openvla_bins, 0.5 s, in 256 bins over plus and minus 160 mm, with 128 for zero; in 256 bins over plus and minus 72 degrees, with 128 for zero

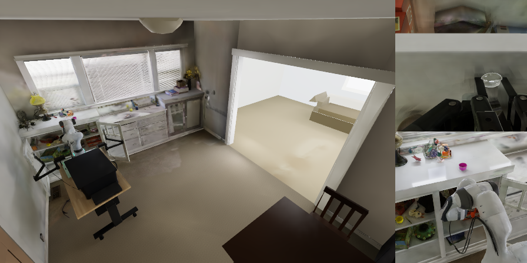R -2230 126 3346, -31 48 82, -82 30 -49, 18. Camera 1842, 0 -86 -51

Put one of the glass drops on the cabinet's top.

188 113 54 110 134 117 0
